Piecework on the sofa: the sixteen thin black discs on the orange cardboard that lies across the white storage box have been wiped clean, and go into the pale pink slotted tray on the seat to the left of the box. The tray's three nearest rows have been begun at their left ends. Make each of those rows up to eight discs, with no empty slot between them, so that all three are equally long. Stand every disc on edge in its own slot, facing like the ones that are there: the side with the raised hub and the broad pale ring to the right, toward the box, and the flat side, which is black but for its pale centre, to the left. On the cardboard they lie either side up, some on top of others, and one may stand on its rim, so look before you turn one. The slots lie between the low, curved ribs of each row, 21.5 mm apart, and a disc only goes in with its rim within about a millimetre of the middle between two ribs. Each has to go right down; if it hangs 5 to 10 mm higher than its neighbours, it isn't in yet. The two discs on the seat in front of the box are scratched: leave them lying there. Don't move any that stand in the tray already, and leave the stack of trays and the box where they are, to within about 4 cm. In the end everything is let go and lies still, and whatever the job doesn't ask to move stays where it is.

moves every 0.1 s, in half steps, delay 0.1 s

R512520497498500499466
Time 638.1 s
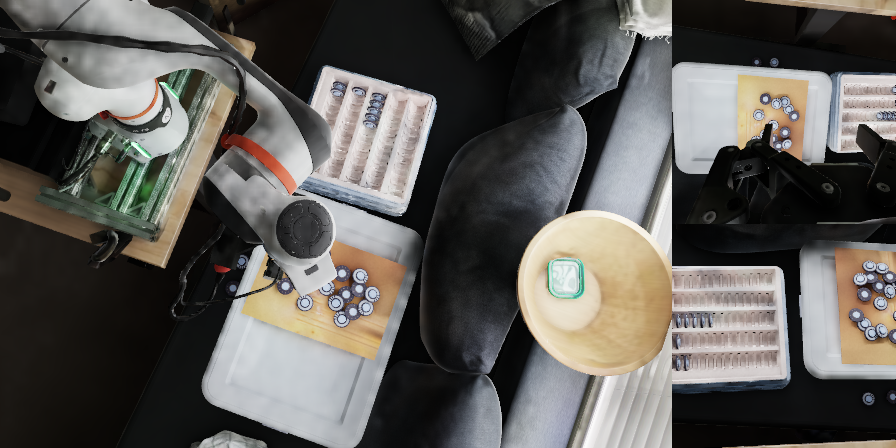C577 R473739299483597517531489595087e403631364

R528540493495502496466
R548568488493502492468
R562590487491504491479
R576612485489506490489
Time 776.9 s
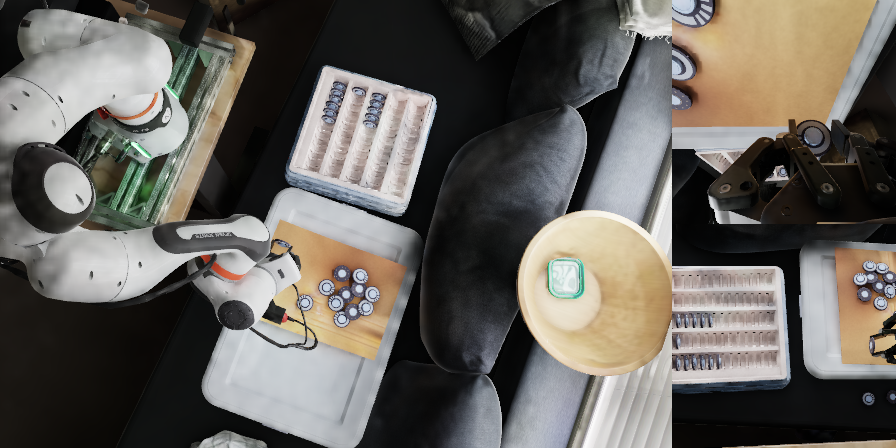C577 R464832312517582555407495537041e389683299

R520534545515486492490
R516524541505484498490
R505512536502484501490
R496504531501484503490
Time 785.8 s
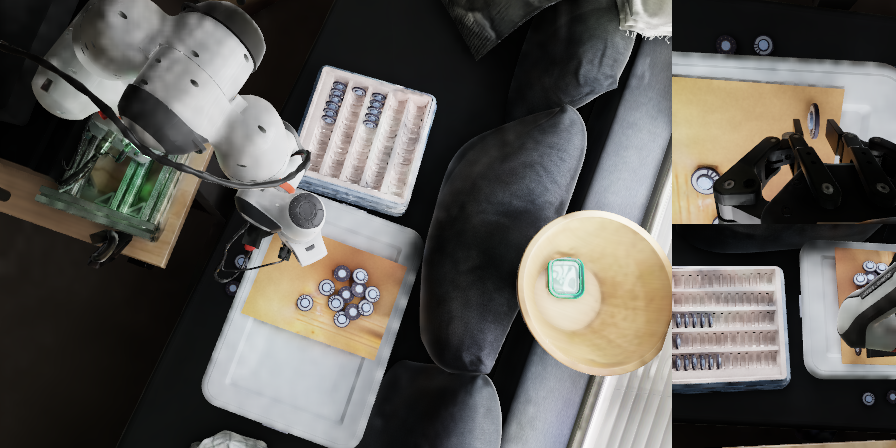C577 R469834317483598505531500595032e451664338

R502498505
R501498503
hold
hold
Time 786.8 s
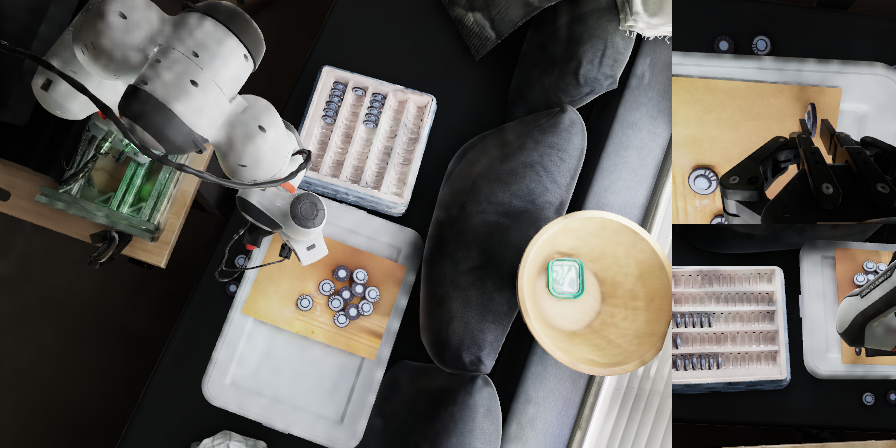C577 R469834318483598506531500595014e451664338

R500498500500500500491
R500498500500500500495
R500498500500500500495
R500498500500500500495
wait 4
R500482500
R500468500
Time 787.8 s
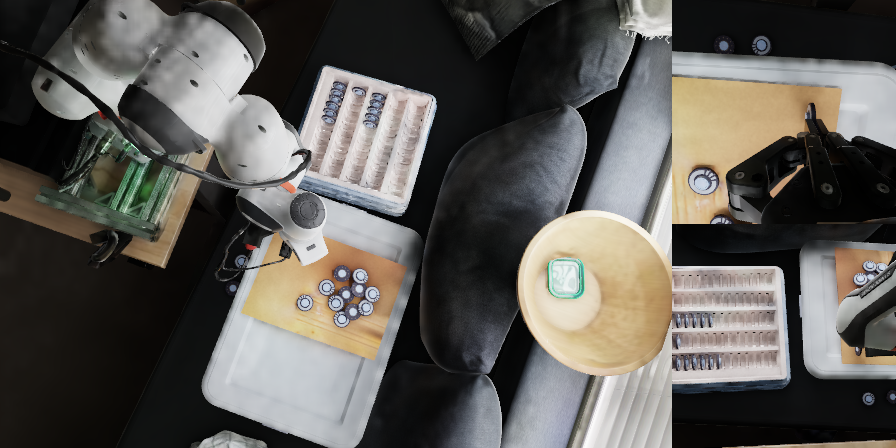C577 R469834318483598506531500595006e451664338

R500444504
R498426508
R502426537500500496495
R506432563498500495495
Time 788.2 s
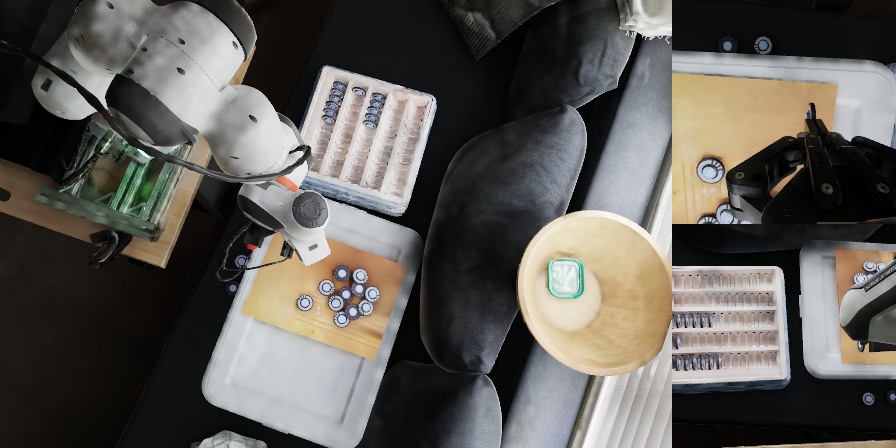C577 R470828317483598506532500595006e448659340

R514462606497500492495
R520488638495500491495
R532516664494498488495
R537532677493498486495
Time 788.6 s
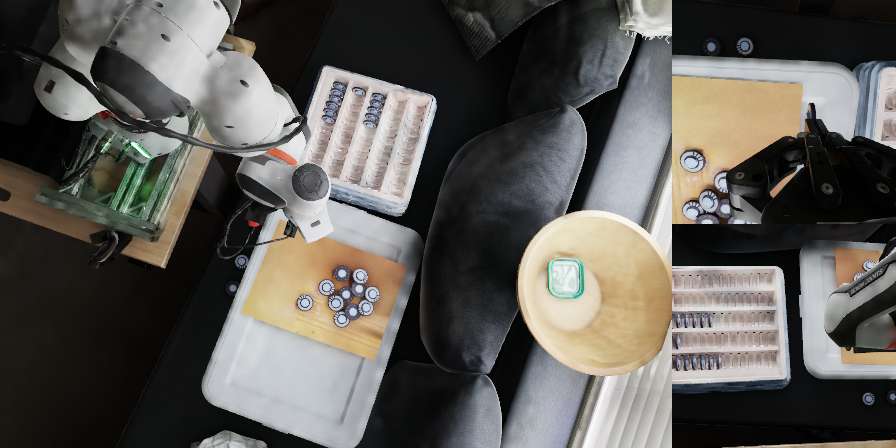C577 R474822331486599505532500595006e446654348

R540542676493498486495
R538548671493500486495
R539554665493500486495
R539556659493500486495
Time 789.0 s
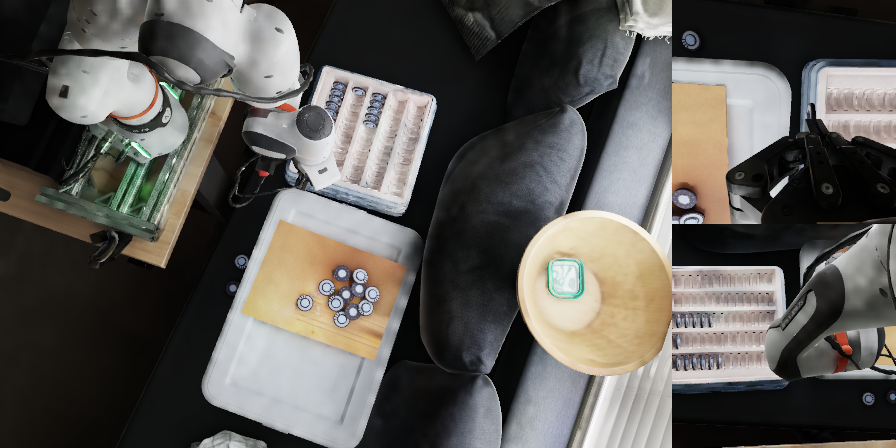C577 R481825359492600503531499595006e454656362

R538558647493500488495
R543560638494500488495
R544562621494500490495
R544564607495500491495
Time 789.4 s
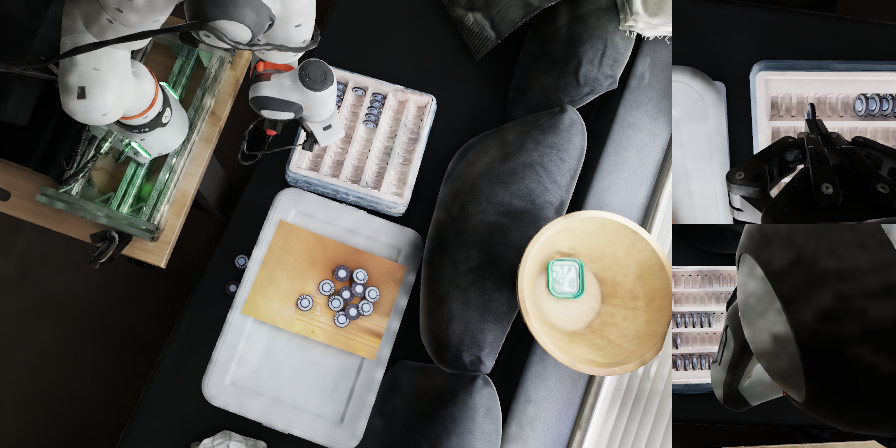C577 R485831383497600502531499595006e460662379

R539566585496500494495
R534568567496500494495
R526568543
R520568527
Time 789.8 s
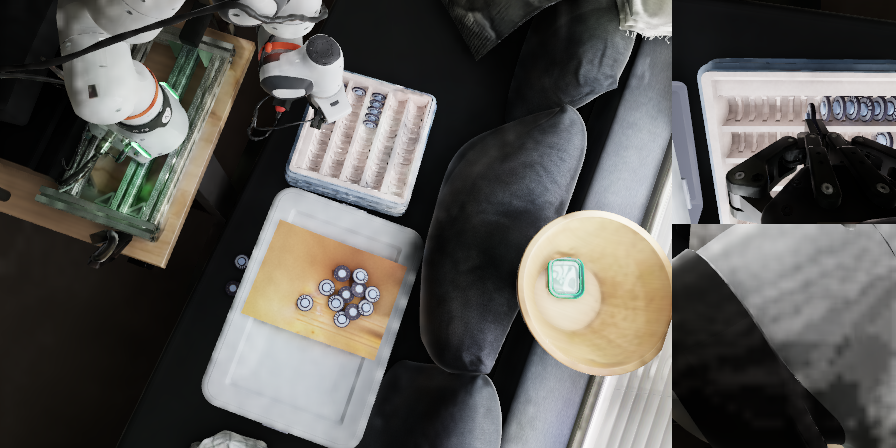C577 R491838399498600502531499595006e464670390

R513560511
R509554500
R507542495
R505532494
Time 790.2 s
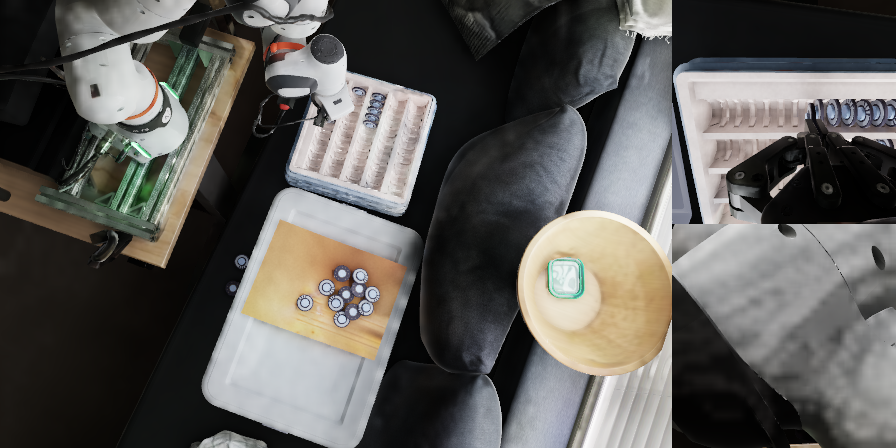C577 R492843401498600501531499595006e466675393

R505524494
R505518494
R505516494
R503516493
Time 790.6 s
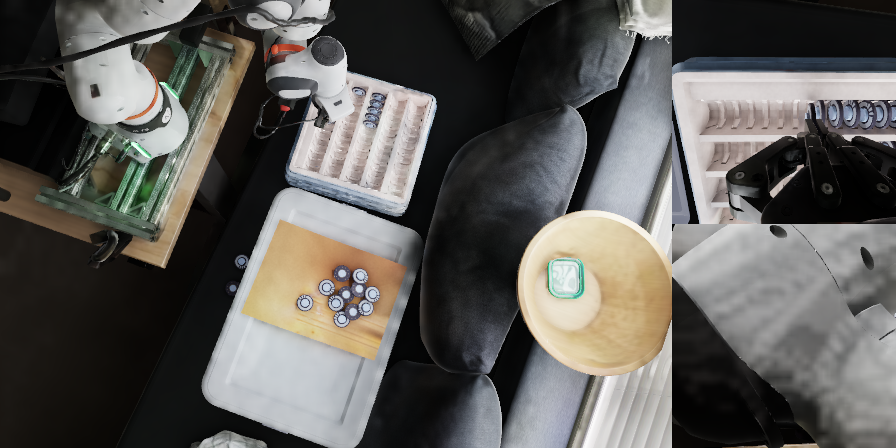C577 R492845401498600501531499595006e467677394

R501514494
R501512494
R503506495
R504502497
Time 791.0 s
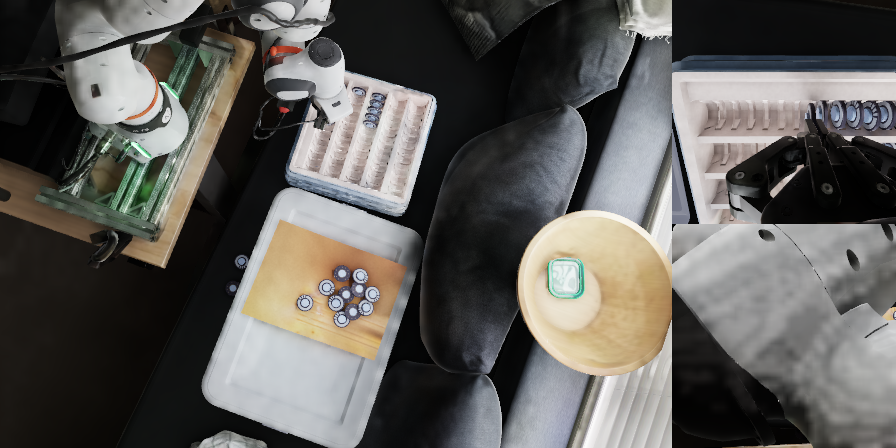C577 R492847401500600500531500595006e468678394

R504498497
R501496498
hold
hold
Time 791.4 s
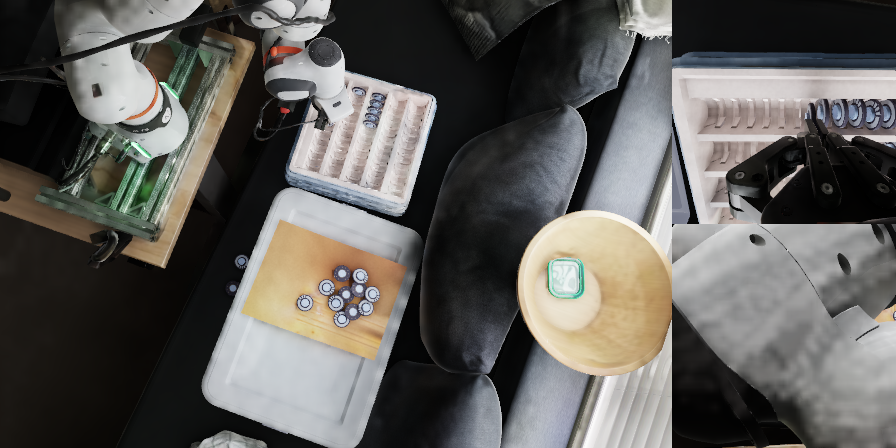C577 R492847400500600500531500595006e468679395

hold
R497496501
R497496501
R497496501
R497496501
R497496501
R497496501
R497496501
R497496501
R497496501
R497496501
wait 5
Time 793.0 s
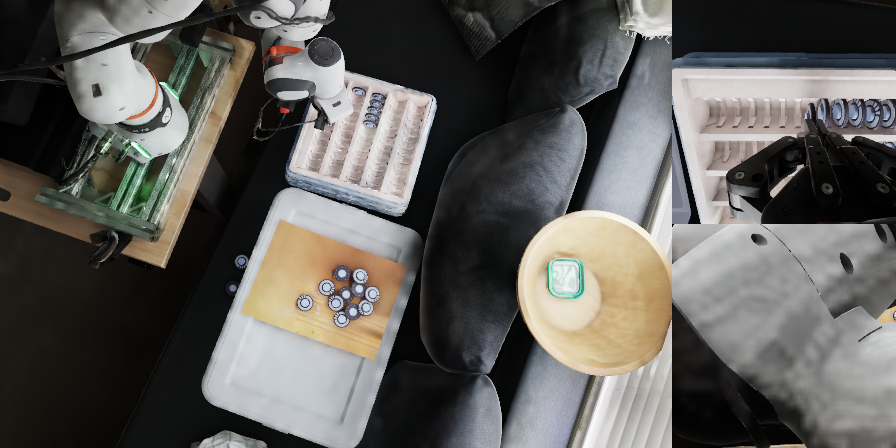C577 R492847400500600500531500595006e468679395

hold
R500508500
R500512500
R500512500
R500512500
R500512500
R500512500
R500512500
R500512500
R502510501
R506508501
R508504502
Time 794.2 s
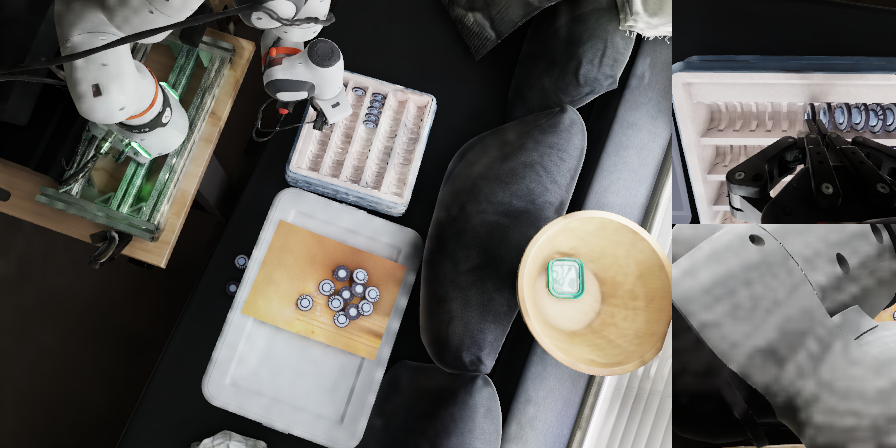C577 R491848400500600499531501595006e468679395

R506502501
hold
hold
hold
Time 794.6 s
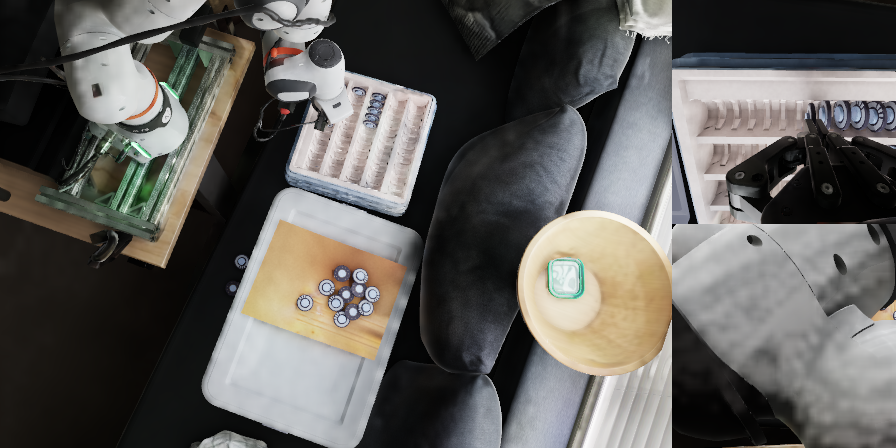C577 R492848400500600500531500595006e468680395

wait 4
R500502500499500502495
R502506501
R502508501
R500512500
R500514500
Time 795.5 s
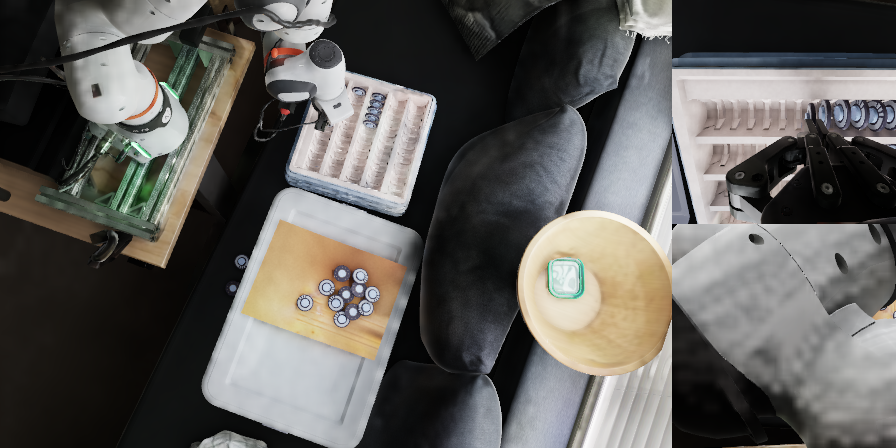C577 R492849400500600500531500595006e469681395

R500516500
R500516500
R501516498
R501516498
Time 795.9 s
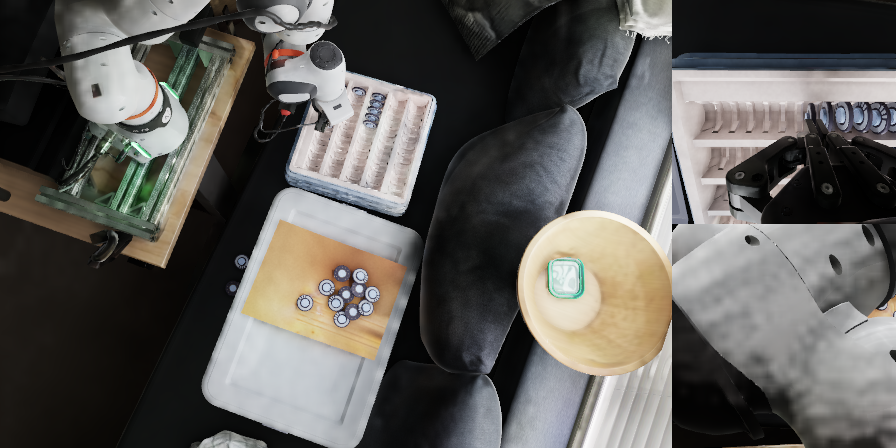C577 R492850400500600500531500595006e469682395

R501516498
R503518499499500502495
R503520499
R503516499
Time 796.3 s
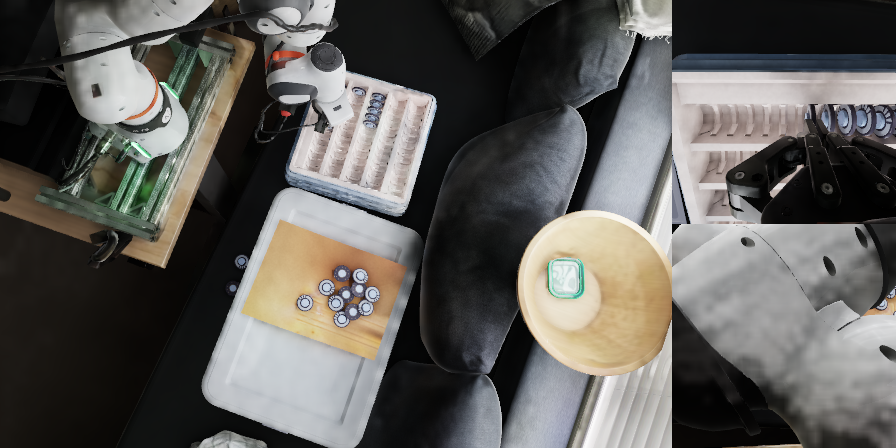C577 R492852400499600500531501595006e470684395

R503512499
R503506499
R503504499
hold
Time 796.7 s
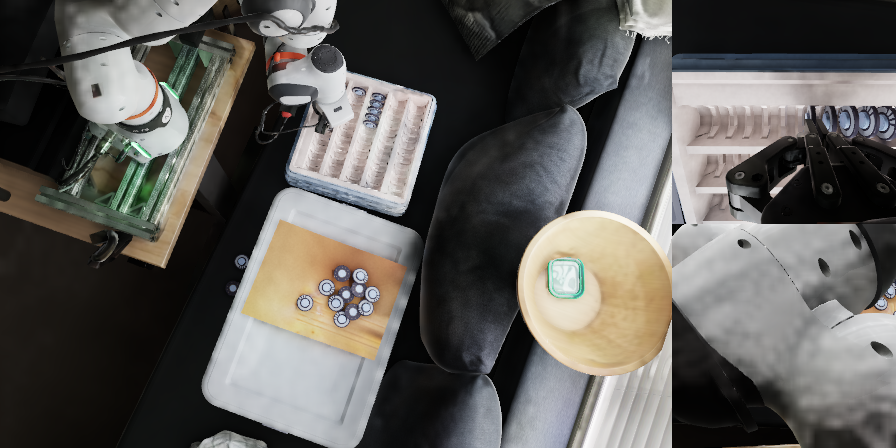C577 R492854400499600500531501595006e470685395

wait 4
R501502498499500502514
R501502498499500502506
R501502498499500502505
hold
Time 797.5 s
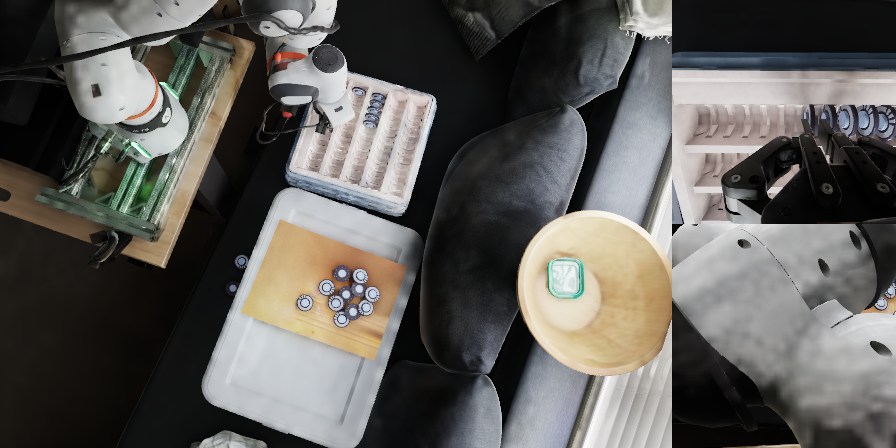C577 R493854400499600500531501595013e470685395

hold
R497498496
R497498496
hold
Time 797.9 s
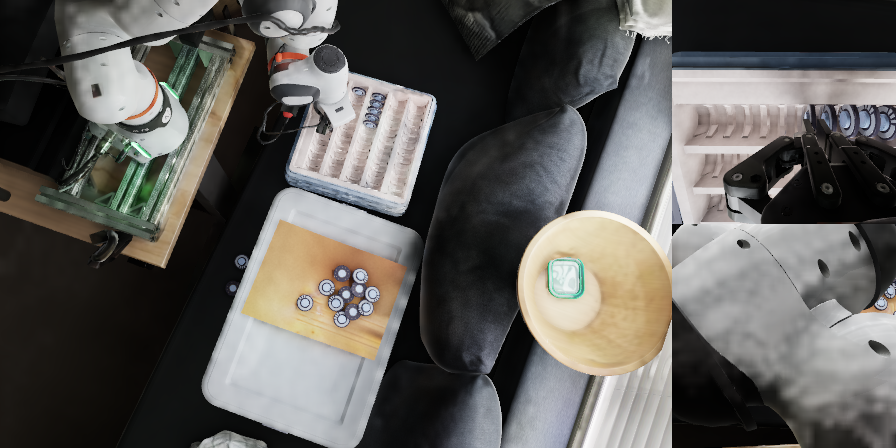C577 R493854400498600500531501595011e470686395

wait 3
R497488501
R497480501
R498462499
R497444496500498500500
R492426470495486502500
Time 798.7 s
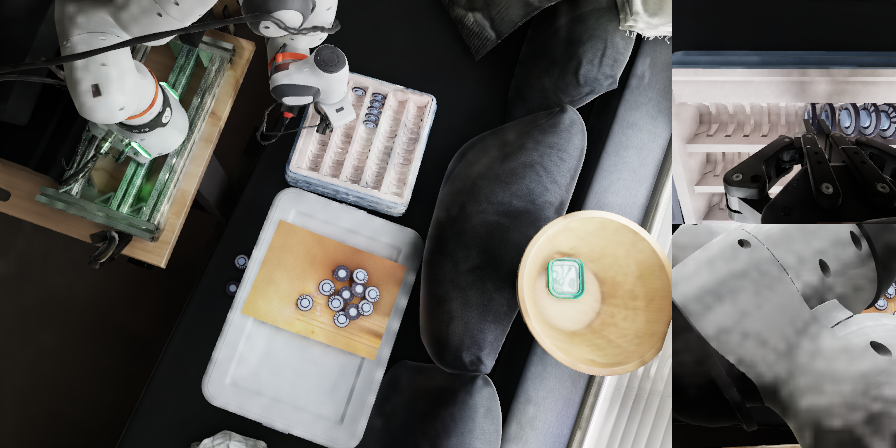C577 R493853400498600500531501595011e470683395

R486414445488474506500
R480412402480456508500
R475412371474440512500
R469420341469426518540
